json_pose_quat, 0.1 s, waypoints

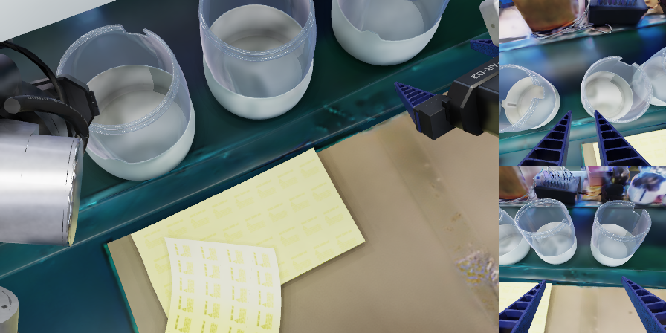R 439 -234 229, 80 9 -59, 11 -99 0, 103. L 564 174 249, 66 -10 -74, -15 -99 0, 32. Camera 219 96 774, 34 -15 -93, -41 -91 0
{"right": {"position": [0.439, -0.234, 0.229], "rotation": [0.027, -0.890, -0.049, -0.452], "gripper": 0.103}, "left": {"position": [0.564, 0.174, 0.249], "rotation": [0.025, 0.931, -0.069, 0.357], "gripper": 0.032}}

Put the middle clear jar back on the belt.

{"done": true}
